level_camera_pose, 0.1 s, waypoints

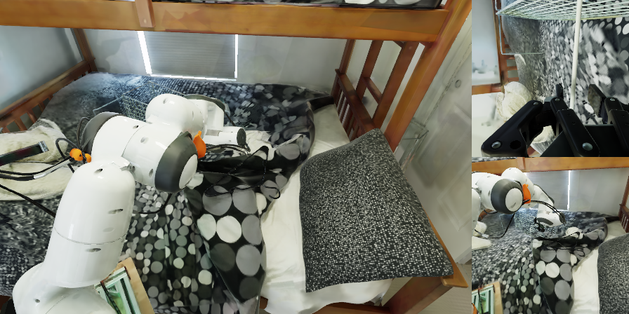R -230 661 885, -73 43 53, 39 90 -19, 36. Camera 906, 0 65 76, 100 0 0
R442665471427543553539590481036

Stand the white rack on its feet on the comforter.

R440668476427542554538591482031
